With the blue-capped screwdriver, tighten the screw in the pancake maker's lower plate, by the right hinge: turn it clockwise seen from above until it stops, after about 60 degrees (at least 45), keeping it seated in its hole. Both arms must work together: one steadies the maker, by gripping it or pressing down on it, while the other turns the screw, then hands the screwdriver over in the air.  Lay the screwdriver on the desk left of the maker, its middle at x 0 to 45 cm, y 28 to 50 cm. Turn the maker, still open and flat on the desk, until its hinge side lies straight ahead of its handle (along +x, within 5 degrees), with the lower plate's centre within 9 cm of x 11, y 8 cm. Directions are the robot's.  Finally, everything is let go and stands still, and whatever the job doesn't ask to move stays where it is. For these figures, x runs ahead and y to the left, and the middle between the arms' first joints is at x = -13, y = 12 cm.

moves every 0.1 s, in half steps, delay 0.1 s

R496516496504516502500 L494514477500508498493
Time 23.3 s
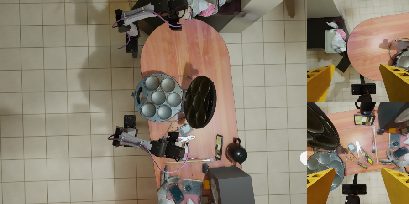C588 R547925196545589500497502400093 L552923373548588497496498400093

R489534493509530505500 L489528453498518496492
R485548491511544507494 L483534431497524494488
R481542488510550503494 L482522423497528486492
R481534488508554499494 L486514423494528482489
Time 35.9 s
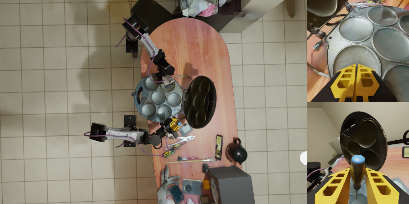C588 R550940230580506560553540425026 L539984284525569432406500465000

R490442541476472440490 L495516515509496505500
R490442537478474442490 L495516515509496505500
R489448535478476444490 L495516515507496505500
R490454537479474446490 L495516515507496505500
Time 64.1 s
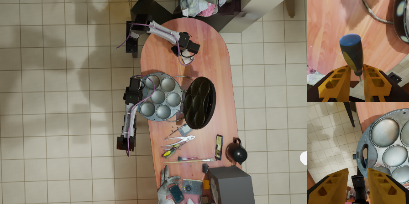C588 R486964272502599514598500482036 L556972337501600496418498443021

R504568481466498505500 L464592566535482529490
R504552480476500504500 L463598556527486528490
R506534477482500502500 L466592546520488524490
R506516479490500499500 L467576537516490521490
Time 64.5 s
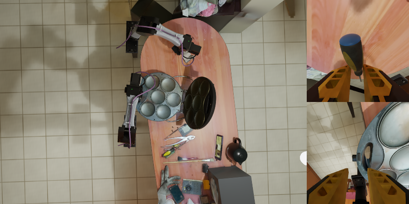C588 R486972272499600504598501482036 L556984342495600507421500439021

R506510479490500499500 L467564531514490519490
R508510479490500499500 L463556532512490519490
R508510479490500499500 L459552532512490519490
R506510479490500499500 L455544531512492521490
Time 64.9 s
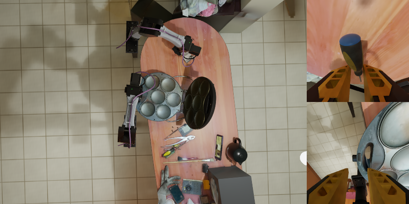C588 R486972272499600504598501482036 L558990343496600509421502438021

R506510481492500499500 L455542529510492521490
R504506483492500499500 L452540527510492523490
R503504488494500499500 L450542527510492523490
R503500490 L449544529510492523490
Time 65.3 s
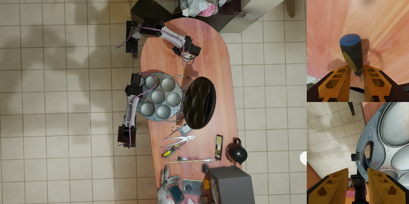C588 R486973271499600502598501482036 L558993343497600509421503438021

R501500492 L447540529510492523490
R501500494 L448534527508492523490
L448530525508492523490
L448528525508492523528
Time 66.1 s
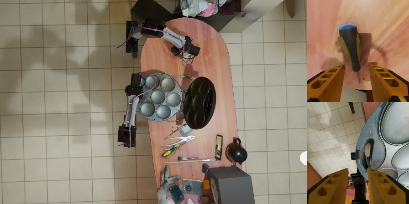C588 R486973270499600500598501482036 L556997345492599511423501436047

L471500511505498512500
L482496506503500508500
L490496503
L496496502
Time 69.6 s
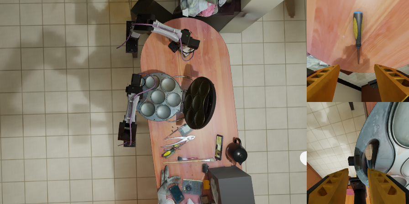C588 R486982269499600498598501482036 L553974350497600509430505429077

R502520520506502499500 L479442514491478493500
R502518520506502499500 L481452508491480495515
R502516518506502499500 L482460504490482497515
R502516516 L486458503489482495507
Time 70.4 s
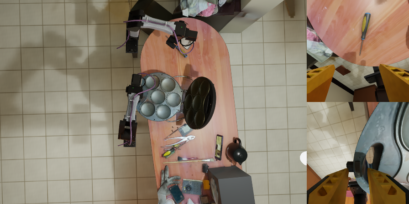C588 R486986270499600498598501482036 L550961355504600508441508420092

R501512514 L491474495489488495500
R501512514 L493472495487488495500
R501512514 L493474495487488495500
R501510514 L495480492489490495500
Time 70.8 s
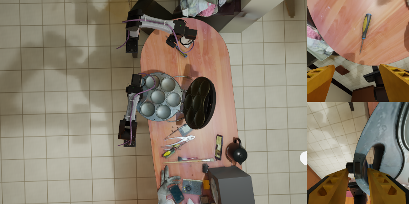C588 R486986270499600499598501482036 L550958356505600507443508418092

R501508514 L495486490490492497500
R501506512 L495490490490494497500
R501506512 L497492490490494497500
R501506510502502500464 L497492490492494497500
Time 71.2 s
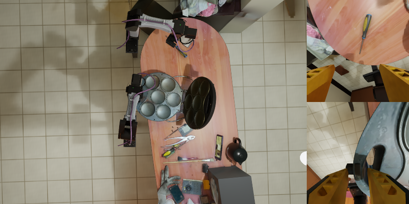C588 R486987271499600499598501482036 L549957356505600506444508418092

R501504508502502500464 L497492490492494497500
R499502506502502500481 L497492492492494499500
R497502506502502502481 L499496494494496499500
R498502504502502502481 L500498496
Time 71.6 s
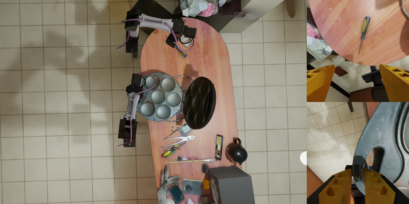C588 R487987271500600499598500481020 L549956355506600503446506416092

R498502504
R496502502
hold
hold
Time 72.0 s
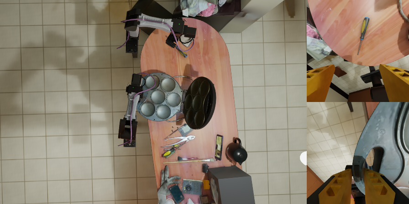C588 R487987271500600499598500481020 L549956355506600502446505416092

hold
R504502500500496500490
R510502499500492500490
R518502494500484500490
R527502491500478500490
R535502489500470500490
R545502484500462496490
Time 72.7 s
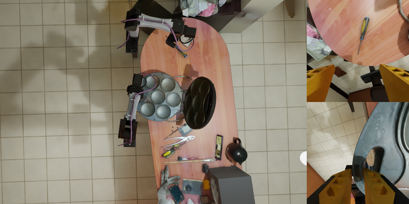C588 R487987271496600500598504480020 L549956355506600502446505416092

R551502483499458492490
R553500483499454490490
R553500485501450490490
R553500487503448488490
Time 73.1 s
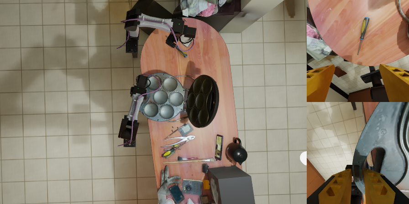C588 R491987268493600498599507487020 L549956355506600502446505416092

R546500494503454488490
R542500498505456485490
R540500502507458485490
R537500506507460485490
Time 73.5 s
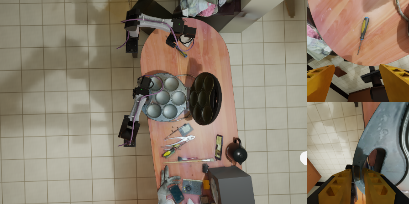C588 R494987266492600496600508495021 L549956355506600502446505416092

R535500509509464485490
R531500513509466485490
R530500515509468485490
R525500512509472485490
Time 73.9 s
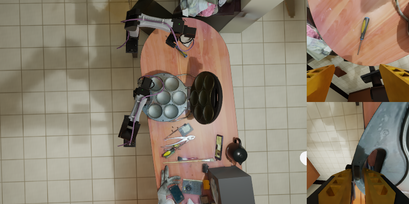C588 R495987265492600496600508497021 L549956355506600502446505416092

R519500510509478485490
R515500507509482485490
R511500505509486485490
R510500503509488485490
R510500503507488485490
R510500503505486485490
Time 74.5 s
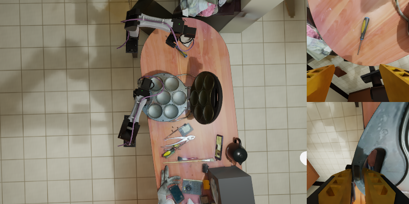C588 R495987265493600498600507496021 L549956355506600502446505416092

R510500503503486486490
R510500503503486486490
R510498503503486486490
R510500503503486488490
R510500503503486488490
R510500503503486488490
R504500502503494488490
R498500500503500486490
R498500500503500488514
R498500500503500490508
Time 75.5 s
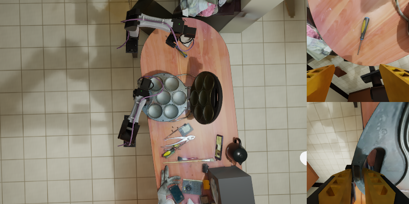C588 R495987265496600498600504495021 L549956355506600502446505416092

R498476500503498494506
R498444500501498494500
R501404494503500494506
R505370485505502493506
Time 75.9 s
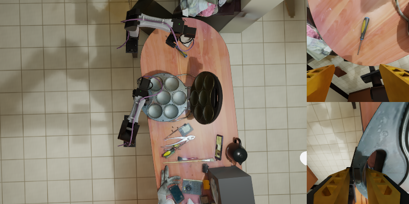C588 R495986266497600500600503495030 L549956355506600502446505416092

R512370459511510493523
R519384430511518493520
R523404407511524493529
R521410407512526495520
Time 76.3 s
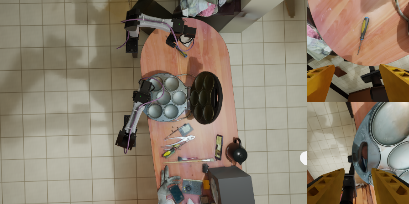C588 R499969262501599510599500486063 L549956355506600502446505416092

R519414412514524495530
R518416414514524497521
R506434439510512497510
R491452465506500499500
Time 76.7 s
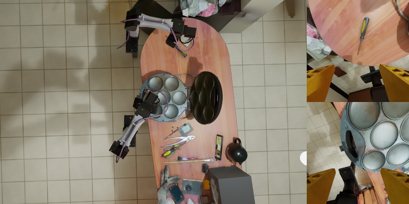C588 R506960251508598517594498467092 L549956355506600502446505416092

R480470482504492502500
R481474488504492502500
R483474492504492500500
R483474492504492500500
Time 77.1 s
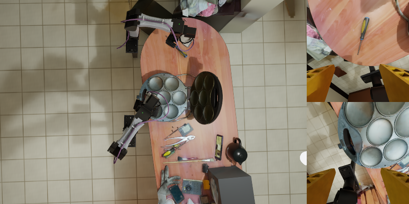C588 R505959249507598516595498468092 L549956355506600502446505416092

R487476493504494500500
R489484495504494500500
R494494499
R496500500
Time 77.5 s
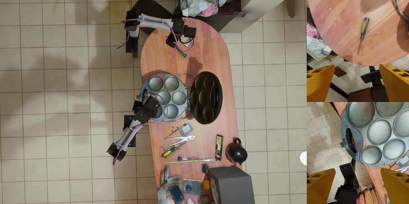C588 R503956248507598518596499470092 L549956355506600502446505416092

hold
hold
hold
hold
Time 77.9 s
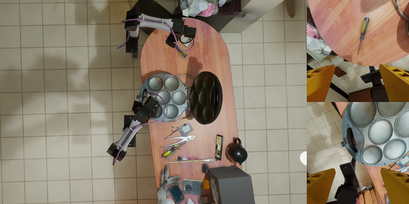C588 R503956248507598518596499471092 L549956355506600502446505416092

hold
hold
hold
hold
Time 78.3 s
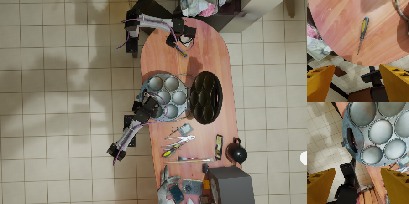C588 R503956248507598518596499471092 L549956355506600502446505416092

hold
hold
hold
hold
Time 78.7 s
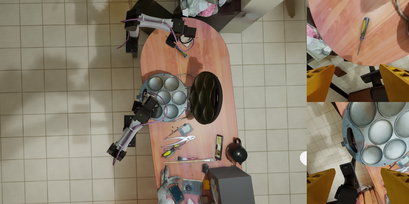C588 R503956248507598518596499471092 L549956355506600502446505416092

hold
hold
hold
hold
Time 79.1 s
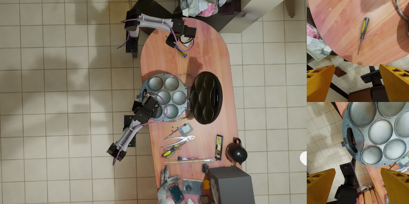C588 R503956248507598518596499471092 L549956355506600502446505416092

done
